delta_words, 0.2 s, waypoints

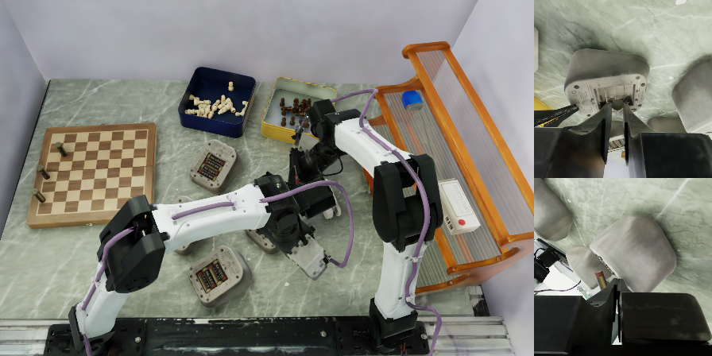R 92 883 474, -55 82 -15, 83 55 0, 0. L 66 876 388, 17 98 12, -68 21 -70, 13. Camera 968, 4 86 51, 100 -5 0

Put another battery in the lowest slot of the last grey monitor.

R right 15 down 26 away 5 tipaway 1 tipright 4 L left 9 down 2 near 4 tipnear 1 tipleft 2 close 13
